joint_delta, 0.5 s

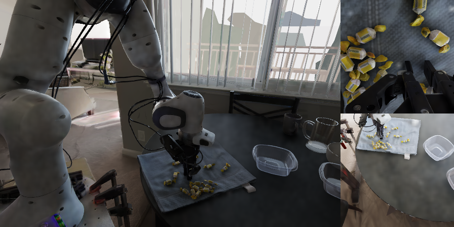R joints 24 27 -22 -140 38 162 -22, 459 -35 19, 0 1 -100, 17 99 1, 25. Camera 55 -508 557, 51 76 -40, 83 -55 0

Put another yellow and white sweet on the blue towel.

R468508507508502501457499
